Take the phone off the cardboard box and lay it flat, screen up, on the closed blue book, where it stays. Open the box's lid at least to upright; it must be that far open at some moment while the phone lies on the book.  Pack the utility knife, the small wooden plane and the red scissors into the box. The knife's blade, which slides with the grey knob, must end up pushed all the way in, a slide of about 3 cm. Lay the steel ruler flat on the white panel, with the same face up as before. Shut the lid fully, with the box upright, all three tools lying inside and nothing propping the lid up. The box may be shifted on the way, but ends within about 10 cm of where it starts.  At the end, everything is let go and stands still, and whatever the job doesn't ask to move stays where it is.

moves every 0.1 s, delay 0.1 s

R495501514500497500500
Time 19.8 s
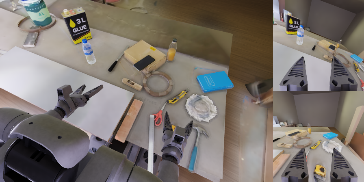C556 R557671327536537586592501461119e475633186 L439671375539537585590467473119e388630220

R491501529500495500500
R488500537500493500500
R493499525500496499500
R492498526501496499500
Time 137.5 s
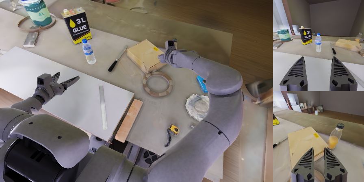C556 R549678444493567574600500508055e570593302 L399670395522537591597501476119e356625237

R518479478501501500540e520493473
R514488486501501500540
R511489489501501500526
R510489488501501500510
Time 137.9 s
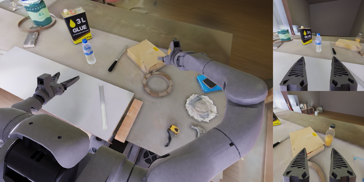C556 R554673437494566574600500508114e577590294 L399670395522537591597501476119e356625237

R510488489
R508490492
R507491494
R506492495
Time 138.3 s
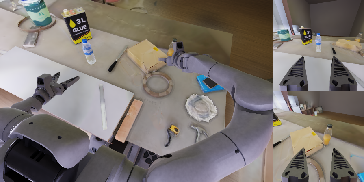C556 R557671432494566575600501508119e580588289 L399670395522537591597501476119e356625237

R506493496
R505494496
R505494496
R505494496
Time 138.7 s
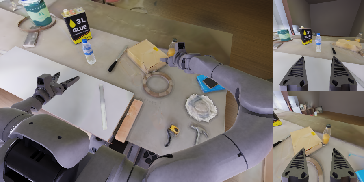C556 R558669430494566575600501508119e581588287 L399670395522537591597501476119e356625237

R504494497
R503495499
R503496500
R502497500
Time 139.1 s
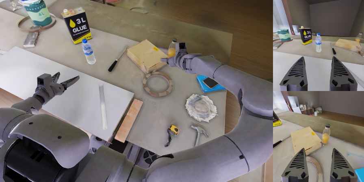C556 R559669429494566575600501508119e581587285 L399670395522537591597501476119e356625237

R502497501
R502497501
R502497501
R502497501
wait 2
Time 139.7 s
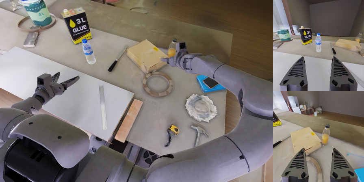C556 R559668429494566575600500507119e582587285 L399670395522537591597501476119e356625237

hold
hold
hold
hold
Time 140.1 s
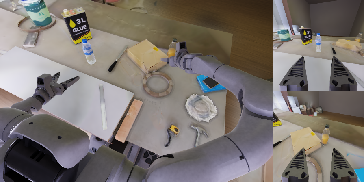C556 R559668429494566575600500507119e582587285 L399670395522537591597501476119e356625237

hold
hold
hold
hold
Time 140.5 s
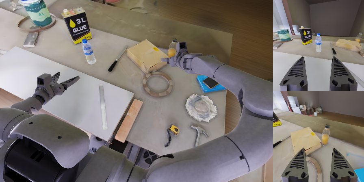C556 R559668429494566575600500507119e582587285 L399670395522537591597501476119e356625237

hold
hold
hold
hold
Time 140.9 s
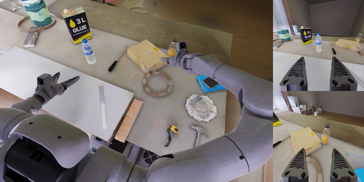C556 R559668429494566575600500507119e582587285 L399670395522537591597501476119e356625237

done
